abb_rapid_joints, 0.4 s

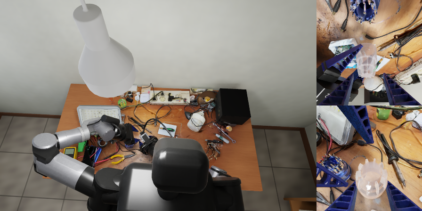R joints -24 -13 63 -108 8 57 -56, 312 145 76, 57 57 -60, 71 -71 -1, 49. L joints -61 90 -80 -123 96 30 -56, 311 170 140, 15 -47 -87, 95 30 1, 54. Camera -20 29 1246, 44 3 -90, 6 -100 0
T_ROB_R: MoveAbsJ [-24.3,-13.4,63.1,-108.1,8.3,57.4,-55.6], vmax, fine, tool0;
T_ROB_R: g_MoveTo 49.0;
T_ROB_L: MoveAbsJ [-60.7,89.6,-80.2,-123.0,96.2,29.6,-56.5], vmax, fine, tool0;
T_ROB_L: g_MoveTo 53.8;

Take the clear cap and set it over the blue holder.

T_ROB_R: MoveAbsJ [-25.6,-14.1,64.2,-107.9,8.3,57.7,-54.2], vmax, fine, tool0;
T_ROB_R: g_MoveTo 35.5;
T_ROB_L: MoveAbsJ [-62.2,88.4,-80.3,-123.4,93.7,31.0,-59.7], vmax, fine, tool0;
T_ROB_L: g_MoveTo 53.9;
